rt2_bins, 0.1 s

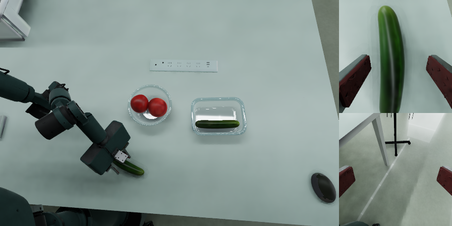R 319 -413 106, 78 1 -62, -1 -100 -2, 86. L 261 101 60, 0 -42 -91, -79 -56 26, 57. Camera 427 -43 762, 9 32 -94, 91 -42 -6

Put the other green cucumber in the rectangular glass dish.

0 128 128 128 128 128 128 0 128 128 124 128 128 128 85
